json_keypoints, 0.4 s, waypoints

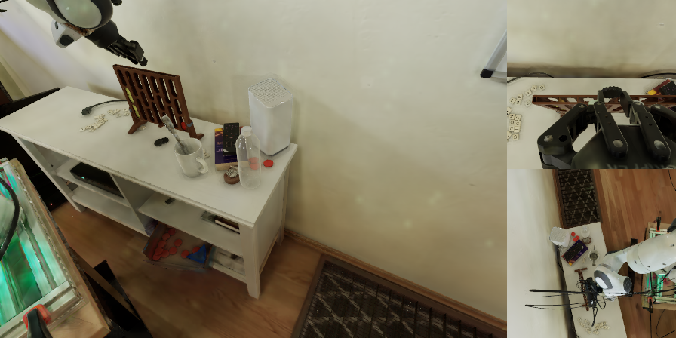R 493 217 279, 58 20 -79, 32 -95 -1, 31. Camera 182 -577 570, 50 52 -70, 69 -72 -4
{"arm": {"points": [423.0, 192.3, 373.1, 484.9, 240.8, 279.0, 501.3, 192.8, 278.7]}}

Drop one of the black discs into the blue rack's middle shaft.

{"arm": {"points": [422.6, 191.7, 372.6, 489.3, 225.5, 278.3, 495.8, 206.5, 278.2]}}
